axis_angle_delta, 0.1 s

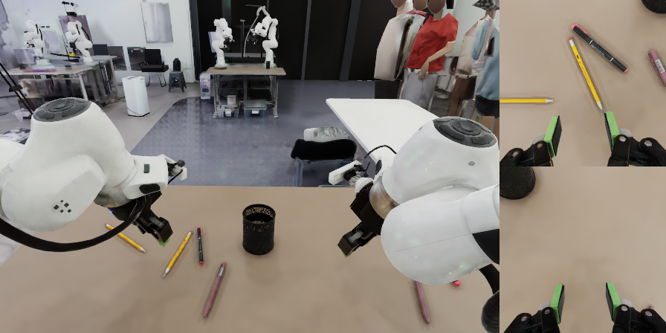R 464 -234 100, 39 10 -91, 53 -84 13, 50. L 481 205 107, 35 -11 -93, -52 -85 -10, 51. Camera -8 -7 535, 89 1 -47, 1 -100 1

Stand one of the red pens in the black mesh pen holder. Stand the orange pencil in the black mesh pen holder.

right position: -0.1 -2.8 -0.6; rotation: -0.23 0.63 -0.74 13.5; gripper: 3.1
left position: 2.9 -1.2 -0.4; rotation: 0.33 0.83 0.45 14.6; gripper: 3.1
